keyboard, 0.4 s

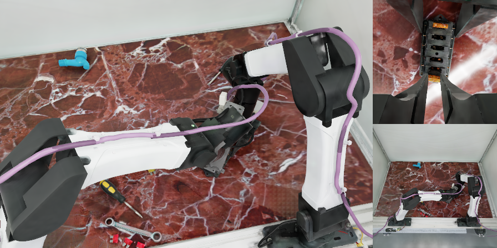R 103 714 412, -19 93 -30, -84 0 54, 53. L 63 673 350, 25 82 51, 90 1 -44, 18. Camera 724, 0 83 56, 100 0 0

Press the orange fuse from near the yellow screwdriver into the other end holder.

R> x41 L> d1 r43 w3 i5 l2 x18
